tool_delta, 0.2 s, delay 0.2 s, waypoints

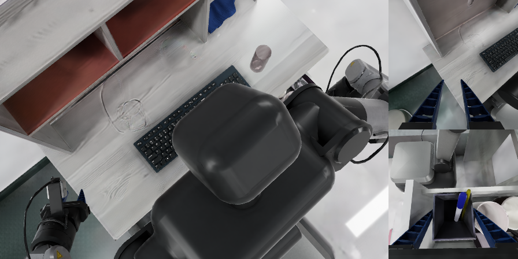R 425 1295 281, -38 87 -33, -65 0 76, 90. L -344 1047 11, -7 79 61, 99 0 11, 38. Camera 1246, 0 98 19, 100 0 0

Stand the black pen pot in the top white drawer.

R505500491500500501501 L500500500499500501501
